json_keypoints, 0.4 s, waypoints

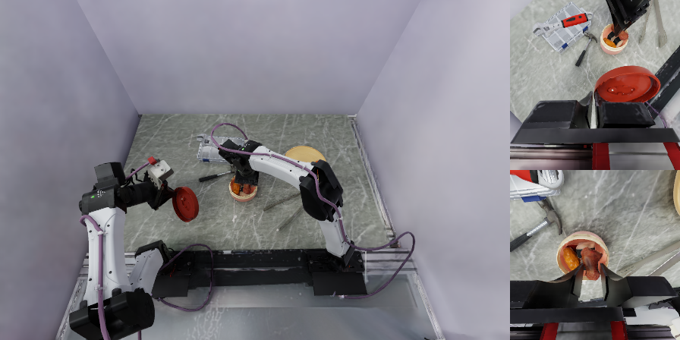R 292 12 73, 33 -7 -94, -18 -98 2, 34. L 196 260 189, 54 -61 -58, -74 -67 1, 4. Camera -122 8 857, 52 -3 -85, -2 -100 2
{"right": {"points": [251.8, 21.2, 186.1, 296.3, 38.9, 72.8, 286.9, -14.4, 73.6]}, "left": {"points": [131.7, 332.6, 258.6, 187.7, 251.7, 189.0, 205.3, 267.4, 188.8]}}

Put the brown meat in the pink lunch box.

{"right": {"points": [253.9, 25.2, 178.1, 298.7, 48.7, 64.1, 286.9, -18.0, 65.8]}, "left": {"points": [131.7, 332.6, 258.8, 189.2, 252.9, 189.2, 204.1, 266.3, 189.1]}}
